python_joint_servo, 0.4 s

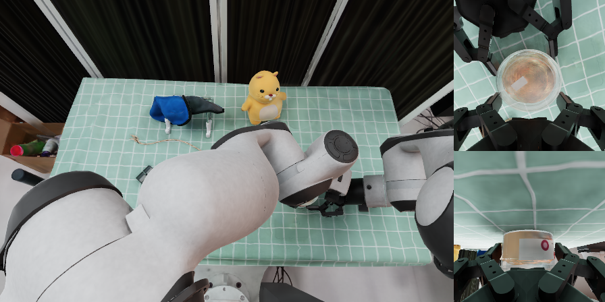R joints -12 30 -15 -137 65 107 -35, 383 -259 28, 6 87 -49, -100 6 -1, 82. L joints -34 31 -16 -113 15 142 6, 394 -211 60, 1 3 -100, -93 36 0, 83. Camera 199 -15 845, 36 1 -93, 2 -100 0
right.servo_j([-0.212, 0.531, -0.268, -2.383, 1.135, 1.869, -0.611])
right.gripper.move(0.082)
left.servo_j([-0.594, 0.550, -0.280, -1.977, 0.270, 2.474, 0.100])
left.gripper.move(0.083)

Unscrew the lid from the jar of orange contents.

right.gripper.move(0.060)
left.servo_j([-0.658, 0.527, -0.222, -2.014, 0.194, 2.518, -0.235])
left.gripper.move(0.055)
